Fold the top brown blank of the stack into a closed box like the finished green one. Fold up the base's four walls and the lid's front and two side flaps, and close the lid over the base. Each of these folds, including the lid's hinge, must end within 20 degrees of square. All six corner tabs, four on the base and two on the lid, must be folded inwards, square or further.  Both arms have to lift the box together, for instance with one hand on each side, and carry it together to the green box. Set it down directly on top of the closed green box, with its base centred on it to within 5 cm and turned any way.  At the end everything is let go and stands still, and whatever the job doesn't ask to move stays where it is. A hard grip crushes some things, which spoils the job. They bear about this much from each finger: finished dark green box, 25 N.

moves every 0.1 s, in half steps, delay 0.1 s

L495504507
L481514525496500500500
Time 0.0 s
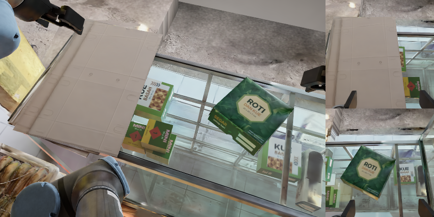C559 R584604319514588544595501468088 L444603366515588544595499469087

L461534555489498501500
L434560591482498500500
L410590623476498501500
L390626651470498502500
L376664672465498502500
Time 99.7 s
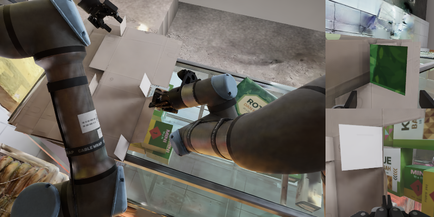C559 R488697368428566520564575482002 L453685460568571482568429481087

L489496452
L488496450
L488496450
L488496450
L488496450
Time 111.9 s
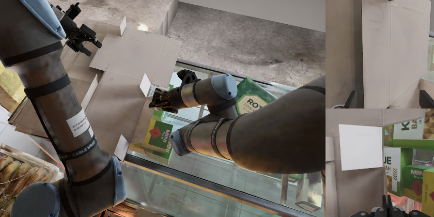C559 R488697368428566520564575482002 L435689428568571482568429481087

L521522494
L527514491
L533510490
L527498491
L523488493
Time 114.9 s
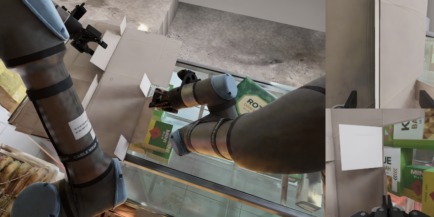C559 R488697368428566520564575482002 L441688426568571482568429481087

L492508502
L492506502
L492506502
L492506502
L492508502
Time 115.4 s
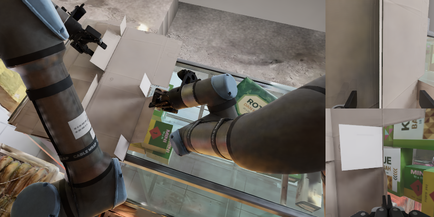C559 R488697368428566520564575482002 L440689427568571482568429481087

L492506502
L494504501502502499460
L495502503502502499460
L496502502502500499460
hold
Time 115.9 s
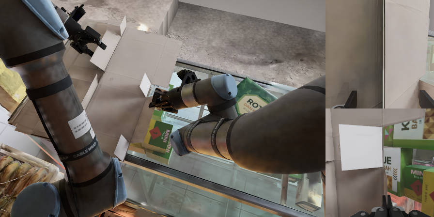C559 R488697368428566520564575482002 L439689427568571482568429481080

L498502501500500500460
L498500501500500500460
L499502498500500500460
L499500498500500500460
L500500500500500500464
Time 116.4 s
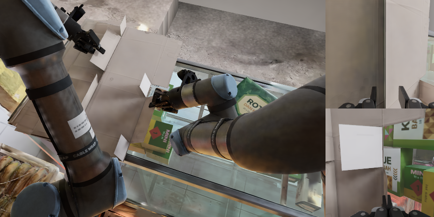C559 R488697368428566520564575482002 L439689427568571482568429481028

L500500500500500500479
L502500499500500500492
L502500499500500500493
hold
hold
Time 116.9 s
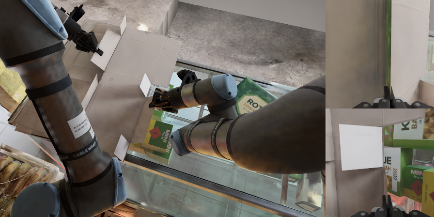C559 R488697368428566520564575482002 L439690427568571482568429481001

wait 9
R497488499499500494499 L502496499
R497476499496500488499 L502494499
R497466499496500482499 L504490498
R498456501495500480499 L504488498498500501498
R498458501496500482499 L504488498
R507464496496500479499 L513492496
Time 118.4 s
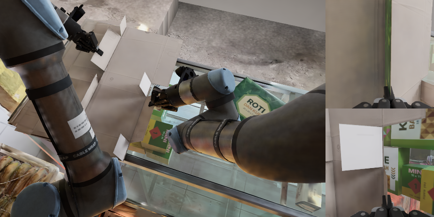C559 R488694368432571519568570481002 L439689427569570482568429481001

R516468492495500476499 L524496490
R524472490495500471499 L534500487
R530476487494500470499 L538504486
R531480487494500470499 L541502484
R533484486492500470499 L543502483
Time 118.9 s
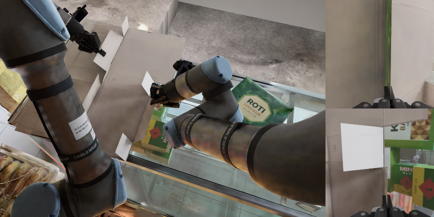C559 R491690367442580516577560479002 L442689425568571481568429481001

R528488488495500476499 L536500487
R530490487495500476499 L538498486
R530490487494500474499 L539498485
R526492489494500479499 L534498487
R528492488493500477499 L536498487
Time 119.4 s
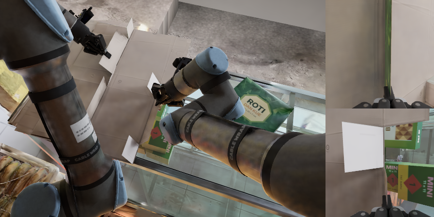C559 R495688365454588513585548476002 L448690423568571481568429481001

R529492486493500477499 L538498486
R523494488495500480499 L532496488
R525494487496500478499 L536496487
R528494488495498476499 L538496486
R524494490496498478499 L532496488
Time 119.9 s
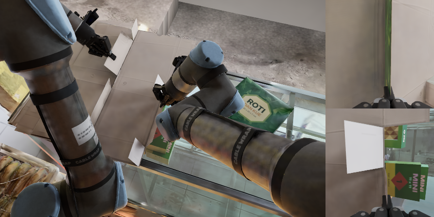C559 R500688363464593510589537475002 L453690420568571481568429481001

R526494489495498476499 L536498487
R528494488495500476499 L538498486
R523494488495500480499 L532498488
R525494487494500479499 L536498487
R527494487493500477499 L538496486
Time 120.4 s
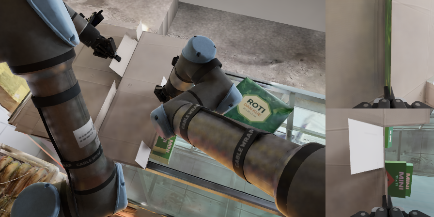C559 R504688361476597507593525474002 L458690418568571481568429481001

R524494490494500479499 L532496488
R528494488493500477499 L536496487
R530494487495500476499 L538496486
R524496490495500480499 L532498488
R526496489496500478499 L534498487
